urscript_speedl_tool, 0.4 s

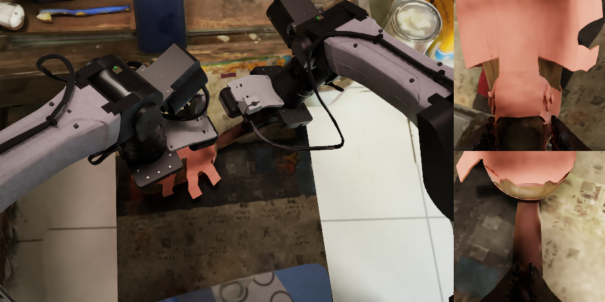R 18 810 309, -56 79 -27, -44 0 90, 9. L -126 771 233, -1 100 -1, 46 -1 -89, 39. Camera 860, -2 95 31, 100 2 0

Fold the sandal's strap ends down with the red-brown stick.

speedl(in_tool([-0.006, 0.008, -0.030, -0.03, 0.00, 0.04]), a=5) # right
rq_move(255) # right
speedl(in_tool([-0.032, -0.069, -0.001, -0.01, 0.00, -0.42]), a=5) # left
rq_move(255) # left
